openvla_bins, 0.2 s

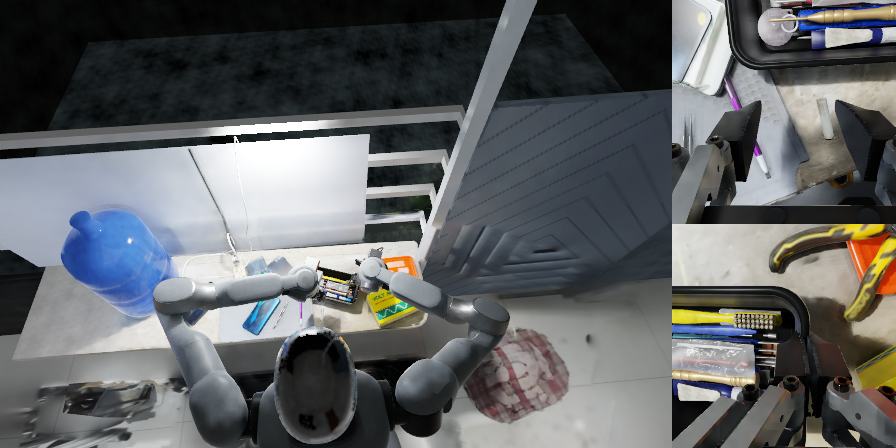R 89 237 1461, -10 29 95, 95 31 0, 4. L -79 273 1392, 9 36 93, 95 25 -19, 51. Camera 1412, -1 -54 -84

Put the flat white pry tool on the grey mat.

128 128 128 128 128 128 0 147 121 136 120 123 127 133
